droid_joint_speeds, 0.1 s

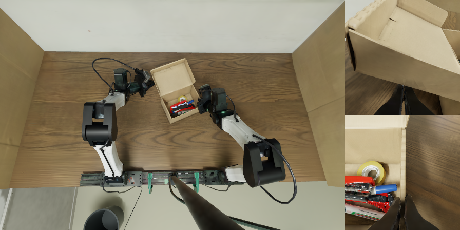R joints 11 91 45 0 -9 -10, 395 -148 96, 64 30 -71, 41 -91 -1, 6. L joints -2 121 69 16 58 27, 486 102 108, 41 -85 -32, -88 -46 8, 0. Camera 38 33 903, 32 -4 -95, -1 -100 3

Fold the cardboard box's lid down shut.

[-0.01, 0.00, 0.00, 0.00, -0.02, -0.03, 1.00, -0.06, -0.41, -0.10, -0.32, -0.06, -0.07, 1.00]
